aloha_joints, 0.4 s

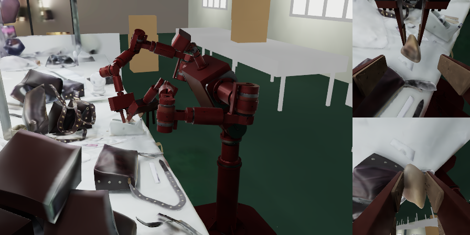R joints 47 80 -30 -67 135 68 105, 561 -173 202, -13 26 -96, -89 -46 0, 27. L joints -34 100 2 -95 -62 60 -55, 524 -113 237, 35 -55 -76, -86 -52 -2, 74. Base. Head -22 60. Camera 825 1573 853, -28 -90 -34, -95 30 0
[-0.594, 1.744, 0.043, -1.657, -1.075, 1.050, -0.966, 1.00, 0.813, 1.389, -0.532, -1.178, 2.354, 1.187, 1.834, 0.37, 0.000, 0.000, 0.000, -0.382, 1.048]

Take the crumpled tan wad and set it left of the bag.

[-0.528, 1.811, 0.121, -1.512, -1.034, 0.967, -0.932, 1.00, 0.813, 1.390, -0.532, -1.178, 2.354, 1.187, 1.834, 0.14, 0.000, 0.000, 0.000, -0.383, 1.048]
